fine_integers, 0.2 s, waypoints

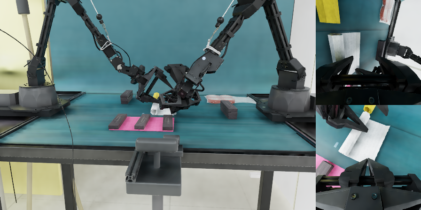R 4 -50 15, 65 32 -69, 45 -89 0, 0. L 87 -20 61, 15 -83 -54, 10 -53 84, 66. Camera -936 -62 265, 97 7 -23, 7 -100 0
449,-4994,1475,-26604,-6335,-11407,0,8688,-1997,6116,21301,1984,1014,6571

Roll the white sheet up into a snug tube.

569,-5187,789,-26840,-6264,-11283,0,8761,-3336,5360,21722,1742,1018,6748
